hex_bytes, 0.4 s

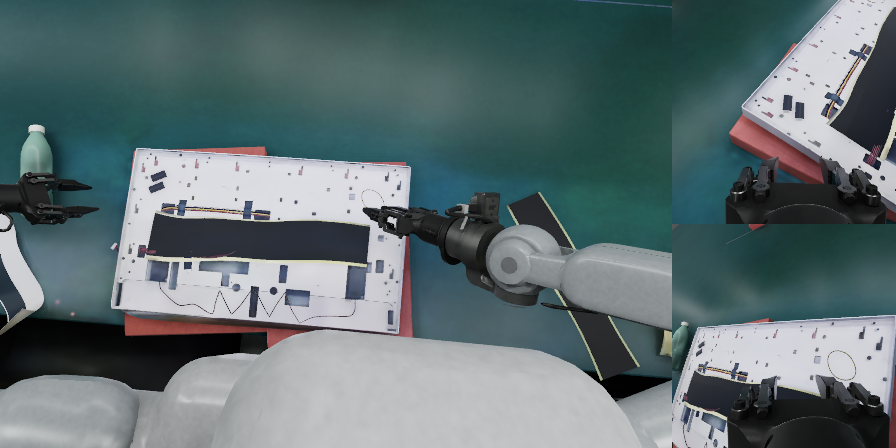R 74 888 231, -61 68 41, 78 58 21, 46. L -475 935 266, 61 77 22, 43 -8 -90, 48. Camera 1073, 0 97 22, 100 0 0

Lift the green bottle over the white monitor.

9B07A17AD95194C68B54D6686C86E1A167825304F4
